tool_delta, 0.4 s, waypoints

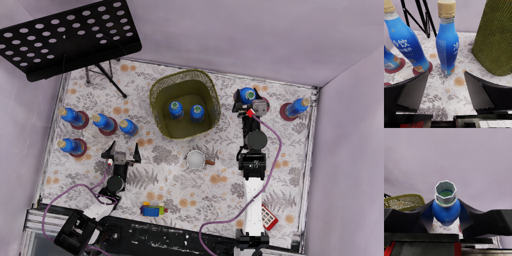R 183 1126 279, -5 -3 100, 100 0 5, 52. L -277 1438 131, 8 10 99, 100 1 -8, 87. Camera 1547, 0 99 14, 100 0 0

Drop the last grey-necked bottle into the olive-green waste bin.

R547384469517501500460 L500500500500500500499
